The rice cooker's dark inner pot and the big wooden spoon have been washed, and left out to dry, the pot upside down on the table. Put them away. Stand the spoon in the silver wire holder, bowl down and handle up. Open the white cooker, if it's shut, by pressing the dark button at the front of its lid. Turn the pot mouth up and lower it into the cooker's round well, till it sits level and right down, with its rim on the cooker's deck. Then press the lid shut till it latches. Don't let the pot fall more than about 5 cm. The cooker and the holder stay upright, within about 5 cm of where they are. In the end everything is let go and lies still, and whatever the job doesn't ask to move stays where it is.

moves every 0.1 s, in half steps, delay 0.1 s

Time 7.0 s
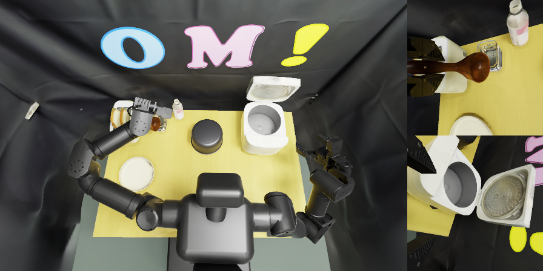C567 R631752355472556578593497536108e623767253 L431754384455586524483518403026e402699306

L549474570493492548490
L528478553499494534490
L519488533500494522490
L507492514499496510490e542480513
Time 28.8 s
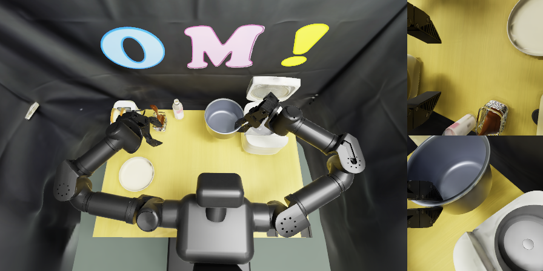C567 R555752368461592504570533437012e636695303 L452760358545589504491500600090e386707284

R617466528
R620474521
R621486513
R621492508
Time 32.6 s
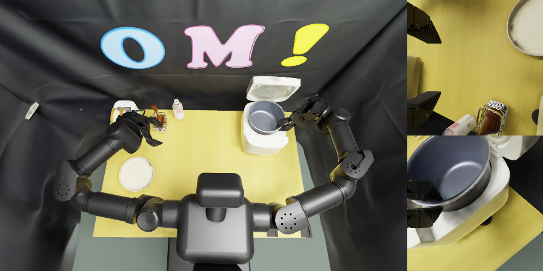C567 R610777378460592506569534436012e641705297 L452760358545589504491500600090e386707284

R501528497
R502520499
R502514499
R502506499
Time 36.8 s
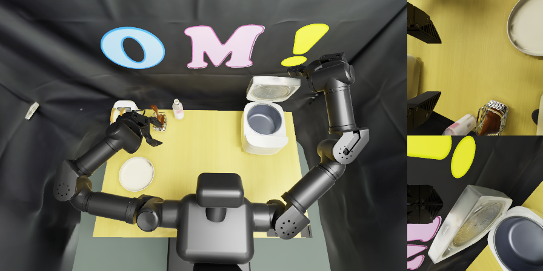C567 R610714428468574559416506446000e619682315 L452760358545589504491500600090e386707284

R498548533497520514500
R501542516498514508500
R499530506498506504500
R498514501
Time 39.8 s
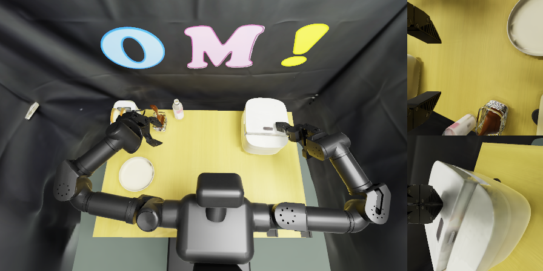C567 R605766379469571563411501455000e651708265 L452760358545589504491500600090e386707284

R502546482493500497500
R502540482494500499500
R503532483494500499500
R503524486494500499500
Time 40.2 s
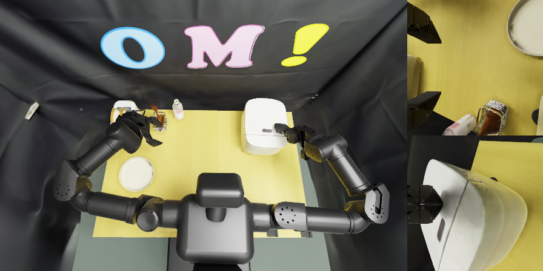C567 R605770378469571563411501455000e651708264 L452760358545589504491500600090e386707284

R503520486494500499500
R503514486494500499500
R503508486494500499500
R503492483494500499540
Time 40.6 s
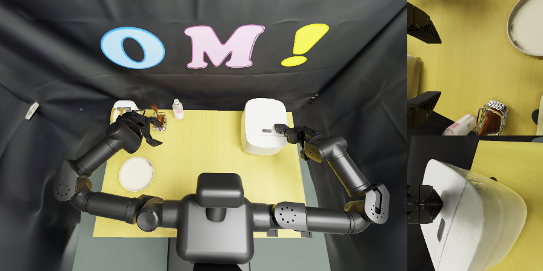C567 R605770378469572563411501455000e651708264 L452760358545589504491500600090e386707284

R504474485494500499540
R506444487499500498540
R508424487503500501540
R512424485503500501540
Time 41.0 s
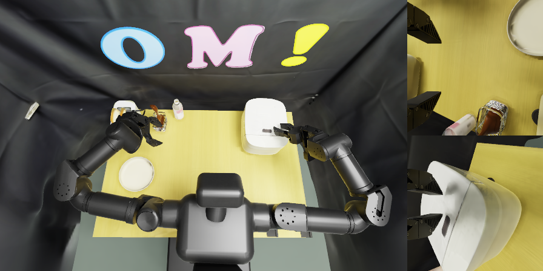C567 R606762374469574560411500455048e651707263 L452760358545589504491500600090e386707284

R512432482502500499531
R508448487502500499517
R506462491503500501507
R504482495
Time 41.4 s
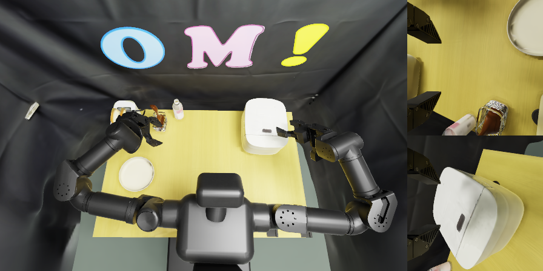C567 R607752371469573561411500455079e651706262 L452760358545589504491500600090e386707284

R503494498
hold
hold
hold
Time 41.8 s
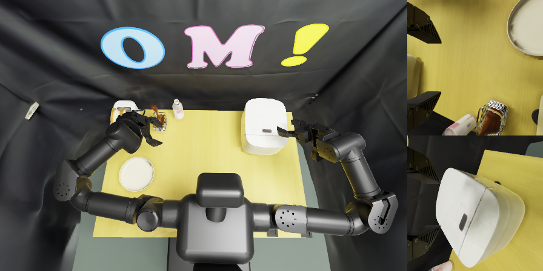C567 R608751371469573561411500455080e651706262 L452760358545589504491500600090e386707284

hold
hold
hold
hold
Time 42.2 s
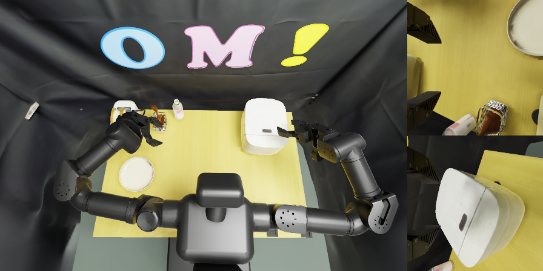C567 R608751371469573561411500455080e651706261 L452760358545589504491500600090e386707284

hold
hold
hold
hold
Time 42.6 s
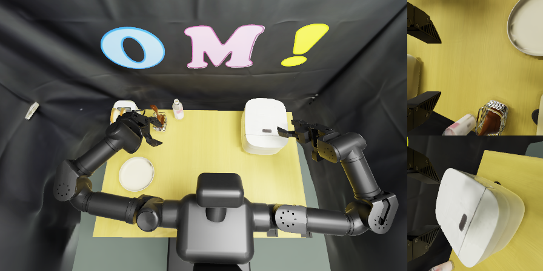C567 R608751371469573561411500455080e651706261 L452760358545589504491500600090e386707284

hold
hold
hold
hold
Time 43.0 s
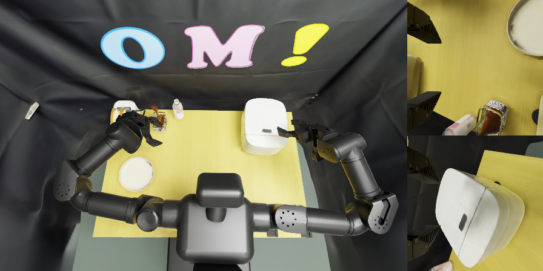C567 R608751371469573561411500455080e651706261 L452760358545589504491500600090e386707284

done
